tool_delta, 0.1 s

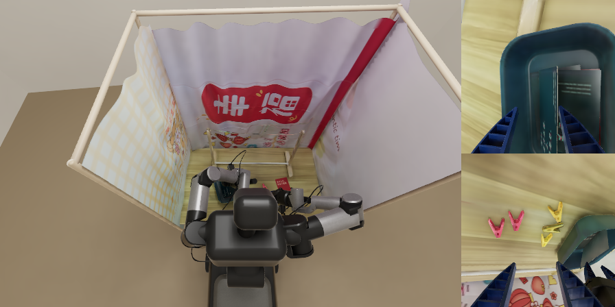R 212 1304 397, -41 84 36, -85 -22 -47, 45. L -63 1353 498, -44 86 28, 89 37 26, 45. Camera 1456, -2 88 47, 100 2 0

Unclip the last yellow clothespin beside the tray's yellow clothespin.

R500500500500500500501 L507510484500500500501
